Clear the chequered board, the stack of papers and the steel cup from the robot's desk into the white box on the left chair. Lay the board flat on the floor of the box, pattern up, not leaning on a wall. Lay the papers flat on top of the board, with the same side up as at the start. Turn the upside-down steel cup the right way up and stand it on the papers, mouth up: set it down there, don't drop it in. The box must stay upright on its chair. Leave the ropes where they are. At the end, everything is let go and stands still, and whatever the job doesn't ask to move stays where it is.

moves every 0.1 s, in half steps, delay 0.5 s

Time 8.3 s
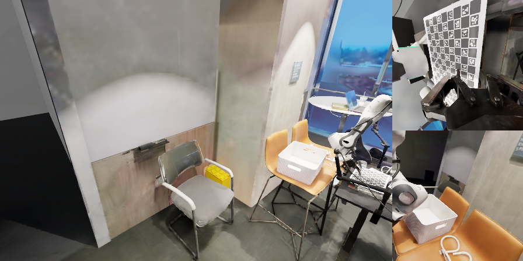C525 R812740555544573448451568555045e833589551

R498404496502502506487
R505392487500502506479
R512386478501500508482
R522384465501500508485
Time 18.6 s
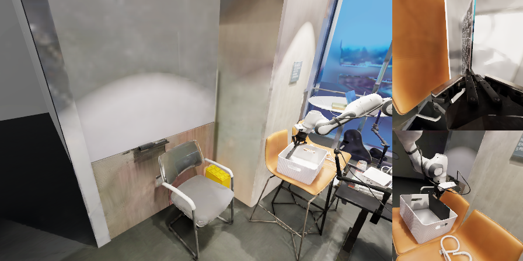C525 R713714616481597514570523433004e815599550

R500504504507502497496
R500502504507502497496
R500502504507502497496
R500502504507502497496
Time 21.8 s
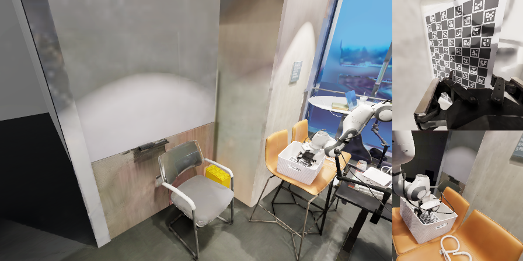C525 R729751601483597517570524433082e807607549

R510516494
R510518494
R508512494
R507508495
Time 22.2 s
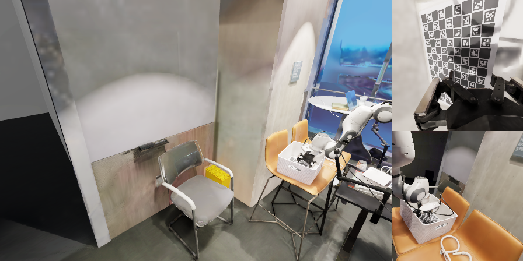C525 R730754600483597517570524433082e806609550

R505502496
R506500498
R504498498
R504498498
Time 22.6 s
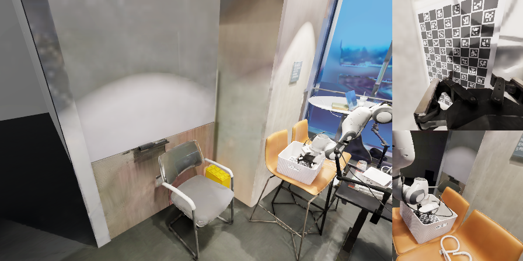C525 R730756600483597517570524433082e805610550

R504498498
R504498498
R504498498
R504498498
R504498498
R503498497
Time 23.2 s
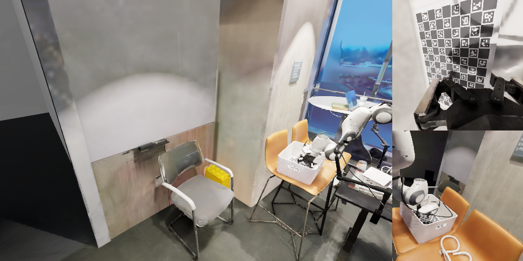C525 R731757599483597517570524433082e805610550

R503498497
R503498497
R504498498
R504498498
R503498497
R503498497
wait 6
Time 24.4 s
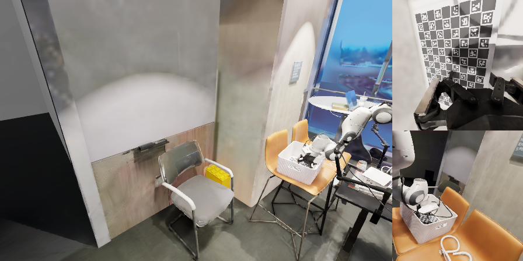C525 R731757599483597517570524433082e805610550

hold
hold
hold
hold
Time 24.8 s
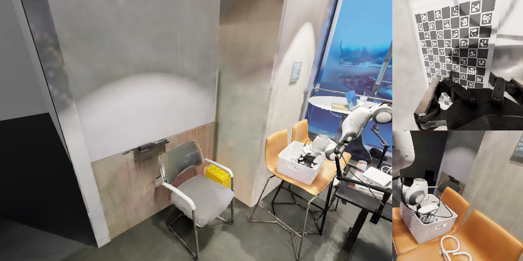C525 R731757599483597517570524433082e805610550

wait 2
R502502499
R505502496
R508500492
R510500492
R510498492
R510494492
R512482493
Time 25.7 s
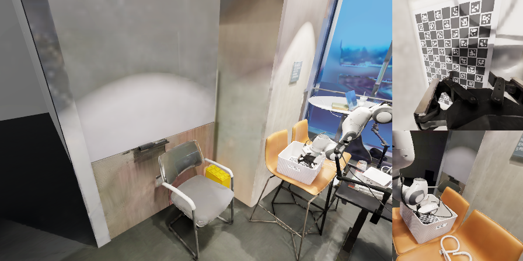C525 R731757599483597517570524433082e805610550

R512472493
R507446497
R504424500
R499394507499504498500
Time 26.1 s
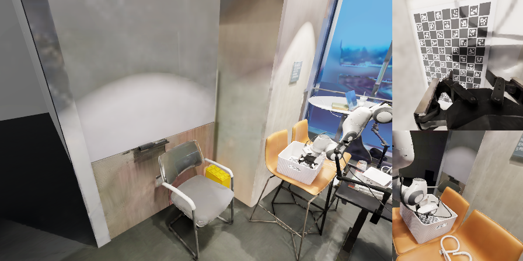C525 R732757598483597517570524433082e805609550

R498372512
R503358507498514496500
R511352500496524495500
R519356488496538495500
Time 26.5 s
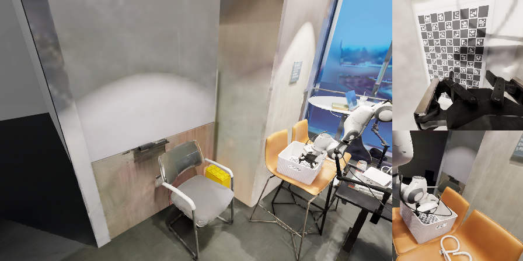C525 R732752598482597517570525433082e808606549

R525360477494548496500
R533374475494554496500
R540386477493556494500
R552410485491556493500
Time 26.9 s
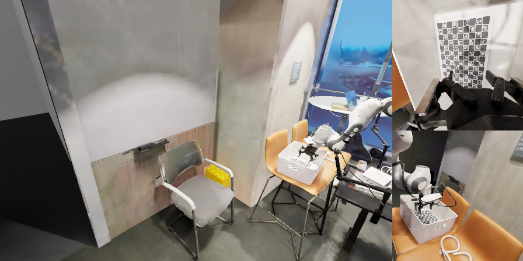C525 R729733601481596519567527431082e815596545

R560428492490556491500
R574454501487556490500
R581472507484556487500
R587488511482554488500
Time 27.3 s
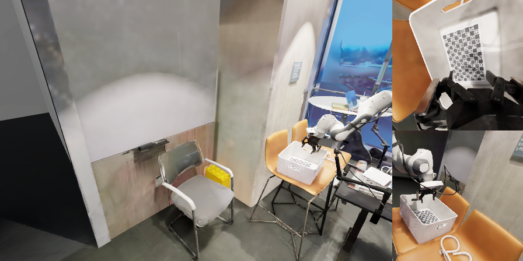C525 R731711601487597522550526417082e823585537

R588496513481554486500
R587498516479554487500
R585496517479554487500
R581494518480554489500
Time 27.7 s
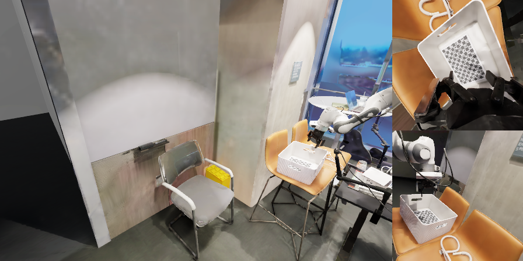C525 R740699601497598522526522406082e829580531

R578492521482554488500
R576492520480554489500
R576492520480552489500
R574492521480552489500
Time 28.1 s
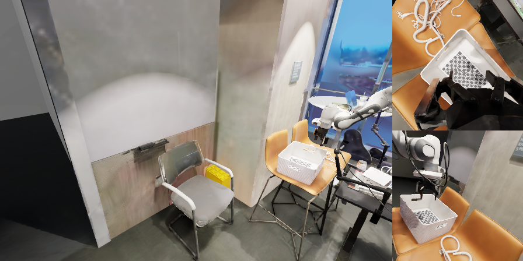C525 R755698605509599514500514401082e833578530

R572492522480554489500
R570492523480554489500
R568494523480554489500
R565500525479552487500
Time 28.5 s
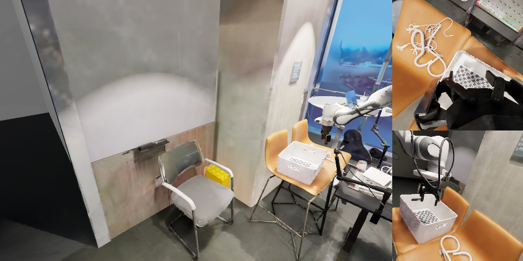C525 R769697609517598503474508404082e835578532

R563504526477550486500
R561512527476548484500
R559518527473544483500
R556528526471540482500
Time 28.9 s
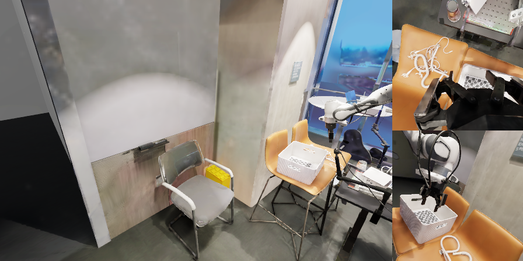C525 R784695612523597490450503414082e837578534

R554534525468536481500
R551542524466532480500
R549546523463530479500
R546554522458526478500
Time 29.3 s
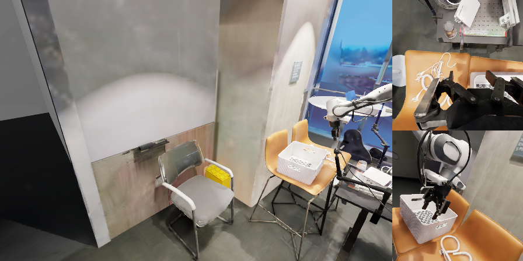C525 R799695615526594476430501429082e838580538

R546560522456522477500
R544568523452518479500
R542574523450514478500
R520560522462508486500
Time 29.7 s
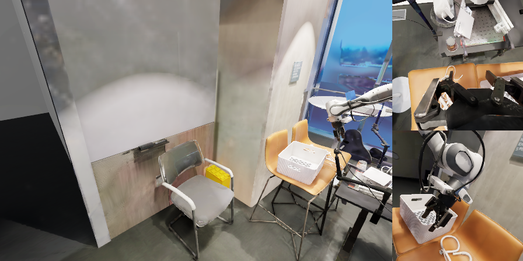C525 R812698617530586458418501442082e835586547

R521562524462506488500
R524560520460506487500
R513546521466504492500
R521558513468504492500
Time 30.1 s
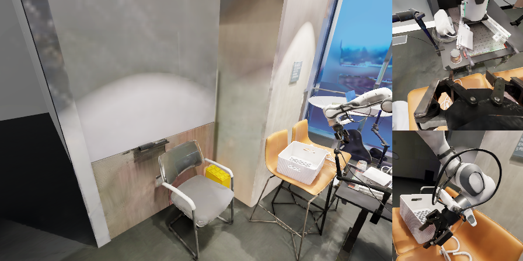C525 R824705617534571438412501453082e831597560

R526566504468504492500
R525572487472502494500
R522574480478500498500
R514566477485500500500
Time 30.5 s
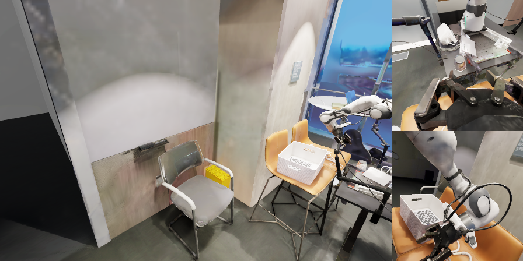C525 R832712618537555425410503457082e829613572

R506552478490498502500
R500540480493498505500
R499536481496498506500
R499532481498498505500
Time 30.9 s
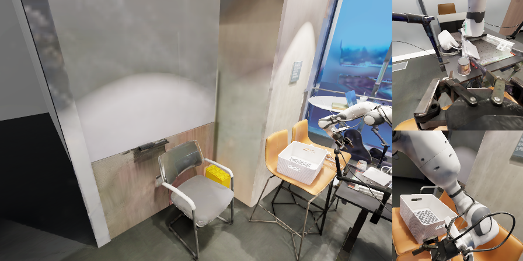C525 R838721616537542417408503460082e830626578

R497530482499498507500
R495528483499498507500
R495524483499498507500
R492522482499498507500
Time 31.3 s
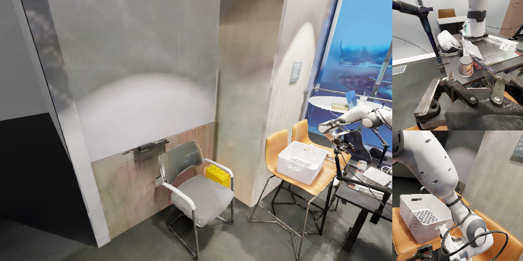C525 R841727612538537415408503460082e830631580

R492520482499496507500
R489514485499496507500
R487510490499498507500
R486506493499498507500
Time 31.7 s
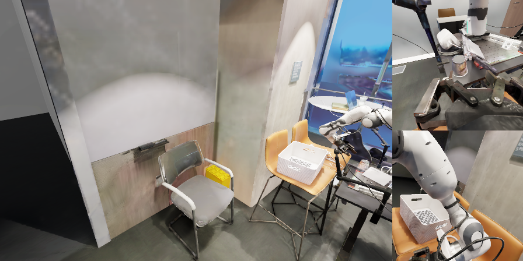C525 R843731610538537415408503461082e830631580

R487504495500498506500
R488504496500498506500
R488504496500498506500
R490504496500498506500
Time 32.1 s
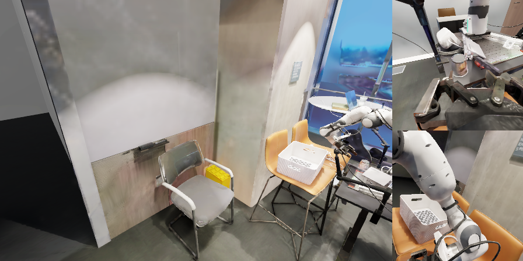C525 R843733608538536415408503460082e830631580

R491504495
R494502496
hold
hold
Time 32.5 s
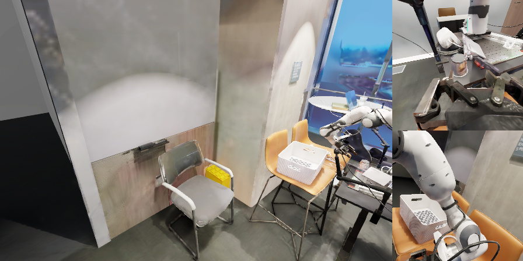C525 R843733608538537415409502460082e830631579

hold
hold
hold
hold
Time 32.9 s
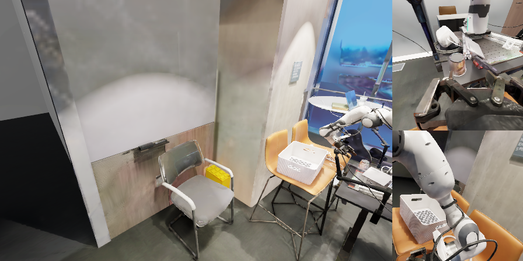C525 R842734607538537416409500459082e829630579

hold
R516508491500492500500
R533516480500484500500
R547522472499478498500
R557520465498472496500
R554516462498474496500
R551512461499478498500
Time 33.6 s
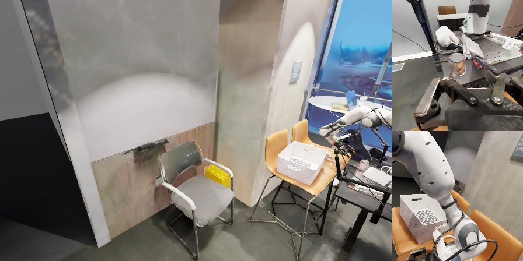C525 R842734607538538416409500459082e828630579

R545508464499484498500
R542506465499488498500
R532500478499492498500
R526500480499494498500
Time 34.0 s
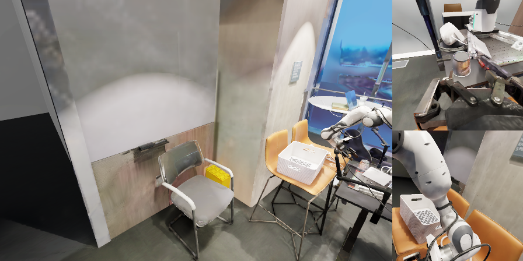C525 R847738604544538419412500452082e827627577

R524500484499494498500
R524500484499494498500
R520498490499494498500
R518498492501494497500
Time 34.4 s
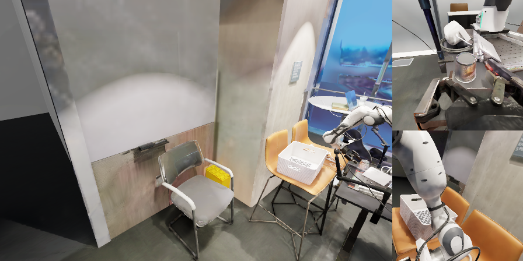C525 R852741598549538421415500447082e826624576

R519498494501494497500
R519500494501494497500
R520500492501494497500
R518500492501494497500
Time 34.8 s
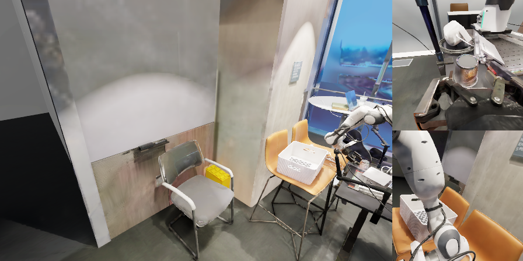C525 R854742595549537421415499447082e827623575

R516496498499494498500
R512494502499494498500
R511492506501494497500
R509494507501494497500
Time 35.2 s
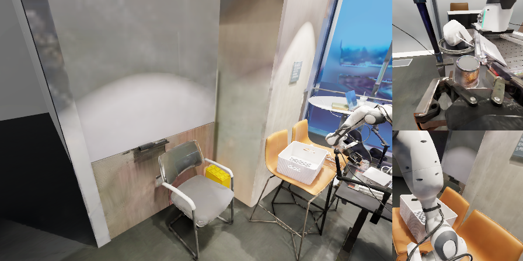C525 R856743593549538421415499447082e827622575

R509494507501494497500
R507494506
R503496503
hold
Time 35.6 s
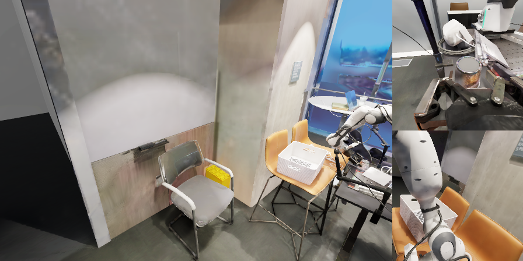C525 R857744591549538421415499447082e827621575

hold
hold
hold
hold
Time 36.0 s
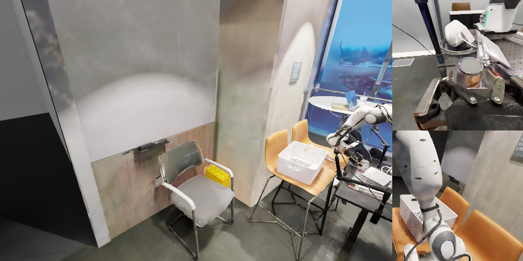C525 R858743592551537423417500445082e827621574

R500502500500500500460
R500502500500500500460
R500502500500500500460
R500502500500500500460
R500500500500500500460
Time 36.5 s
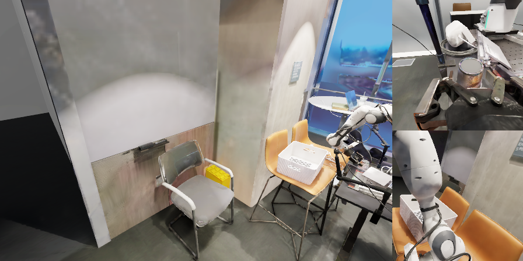C525 R858743592552537423417500444082e827620574

R500500500500500500460
R500500500500500500460
hold
hold
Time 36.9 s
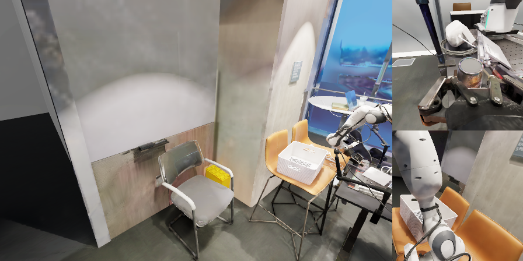C525 R858743592552537423417500444064e827620574

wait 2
R491472510499494509490
R484442518501490519490
R476420521501484528490
R471404519501482534490
R466414508502480540490
R465428493501478543490
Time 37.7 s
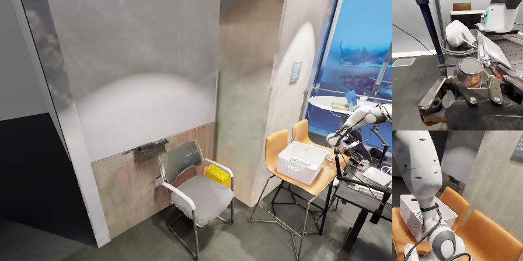C525 R858743592552538423417500444064e827619574

R462452477500474548490
R462470466499472548490
R461480460499472550490
R461484460499472550490
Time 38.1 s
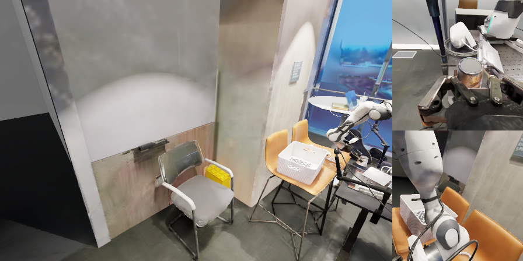C525 R855734596553544427422491438064e829611570

R461484460499472550490
R461482460500472552490
R459480459500474552490
R457480459501474554490
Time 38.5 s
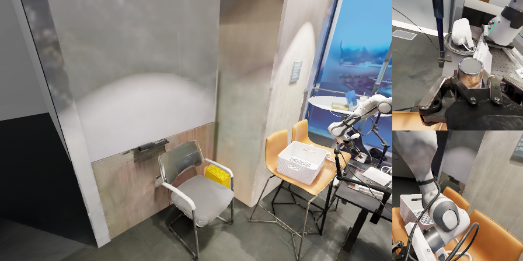C525 R848727595550556434434476429064e833599562

R454482457501476554490
R453484455499476555490
R454488452499476555490
R454492452499476555490
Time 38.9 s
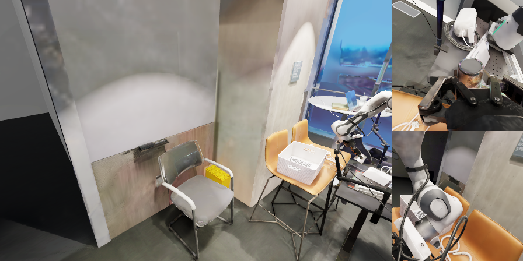C525 R843726590546568442454463420064e837590554

R455496449499476555490
R456498447501476554490
R455502443501476554490
R456504442501474554490
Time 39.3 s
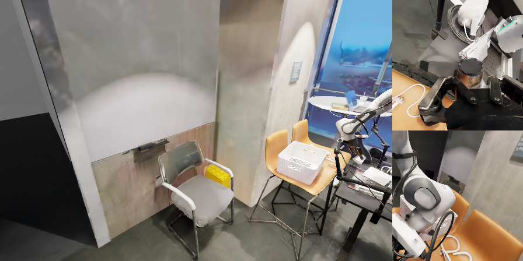C525 R836724585536578449476455414064e842582546

R457508440501474554490
R457510440501474554490
R459514437503474553490
R460516436503474553490
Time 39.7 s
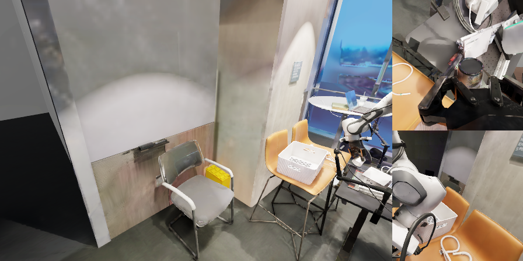C525 R830725578522585453500451413064e847577538

R460518435503474553490
R460520436503474553490
R462522440504476550490
R462522446505478548490
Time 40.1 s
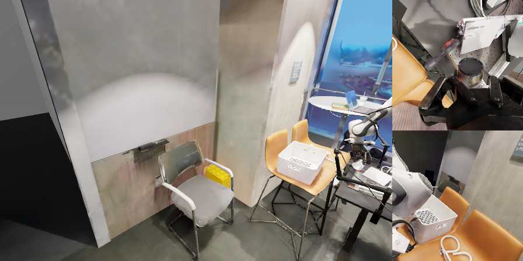C525 R824728569507589454524454414064e849575532

R471514467504484535490
R475516476503486529490
R475520482502488525490
R476520488502492521490
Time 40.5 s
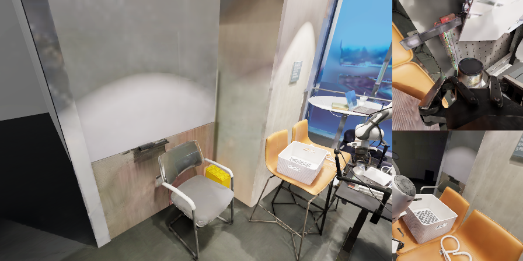C525 R819732558491588454546463419064e850574529

R481526495502496514490
R483528501500498511490
R484530504499498509490
R485524506500500506490
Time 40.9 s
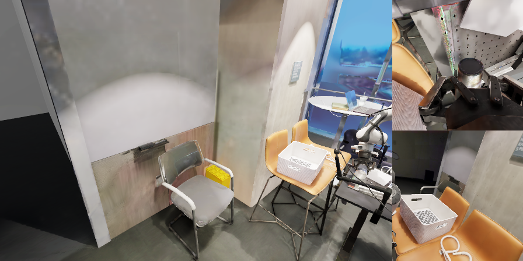C525 R816734550480586454559473424064e849574529

R485522511500500506490
R482522514500502506490
R481524517500502506490
R481526517500502506490
